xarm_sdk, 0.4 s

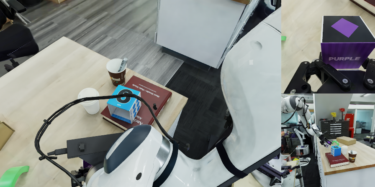R 559 424 84, 48 -25 -84, -75 -61 -25, 81. Camera 375 510 659, 24 -55 -80, -91 -40 0
arm.set_servo_cartesian([559.5, 423.8, 84.3, -163.5, -28.6, -58.9])
arm.set_gripper_position(779)

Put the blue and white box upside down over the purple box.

arm.set_servo_cartesian([548.2, 398.3, 107.1, -166.7, -8.7, -67.8])
arm.set_gripper_position(771)
